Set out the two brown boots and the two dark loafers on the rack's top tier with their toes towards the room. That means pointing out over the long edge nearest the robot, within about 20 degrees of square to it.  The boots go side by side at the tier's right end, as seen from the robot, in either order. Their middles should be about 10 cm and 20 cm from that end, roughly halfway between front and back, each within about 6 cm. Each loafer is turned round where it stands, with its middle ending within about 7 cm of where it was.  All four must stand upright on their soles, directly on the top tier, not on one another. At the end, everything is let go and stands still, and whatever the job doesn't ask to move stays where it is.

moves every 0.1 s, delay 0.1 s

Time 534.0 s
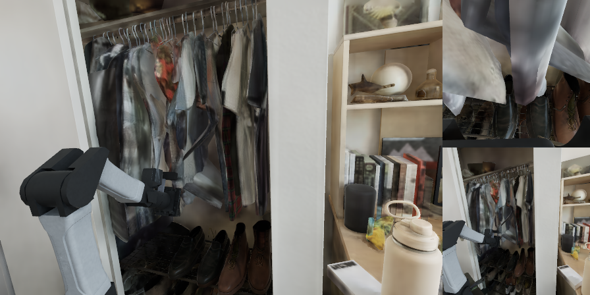C510 R449597441522548585597501474048

R506512479493497497500
R504516480493498498500
R505514481494498498500
R505511482495498498500
R505511482495499498500
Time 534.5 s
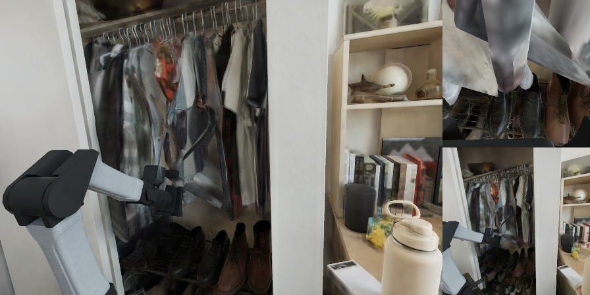C510 R451597437521551584597499476048

R504511482494499498500
R503512485495499499500
R503511488496499499500
R502510490497499499500
R501510491497499499500
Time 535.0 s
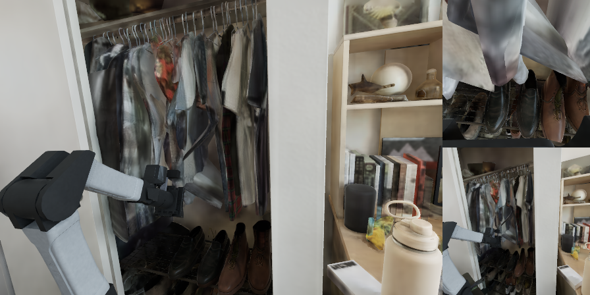C510 R452597435521553582597498476048

R500510491497499499500
R501510491497499499500
R501509492
R501507495
R500503497
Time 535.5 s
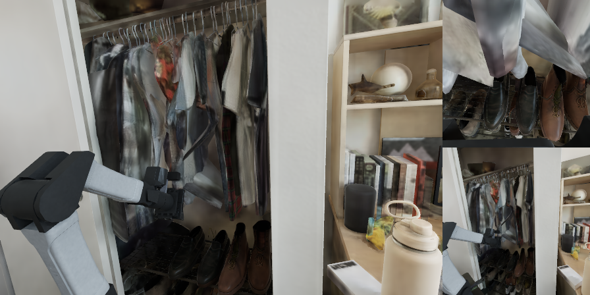C510 R452600433521555581597497477048

hold
hold
hold
hold
hold
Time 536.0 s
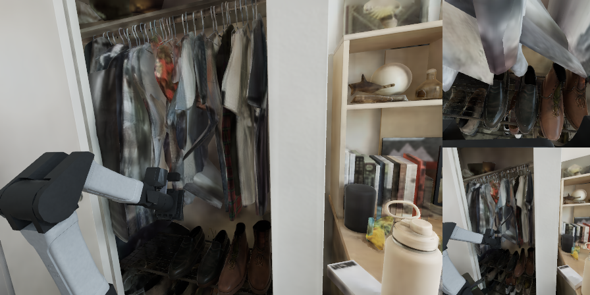C510 R452600432521555581597496478048

hold
hold
hold
hold
hold
